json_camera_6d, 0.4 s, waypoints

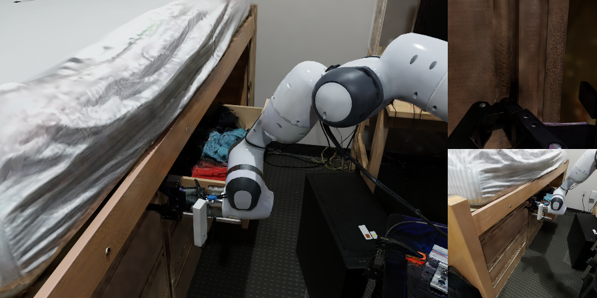R -215 134 1081, -100 -4 5, 1 -85 -52, 68. Camera 1414, 0 -86 -51
{"arm": {"position": [-0.215, 0.134, 1.081], "rotation": [-0.064, 0.518, -0.853, 0.012, -0.854, -0.519], "gripper": 0.068}}

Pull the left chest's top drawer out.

{"arm": {"position": [-0.214, 0.109, 1.062], "rotation": [-0.058, 0.511, -0.858, -0.014, -0.860, -0.511], "gripper": 0.068}}
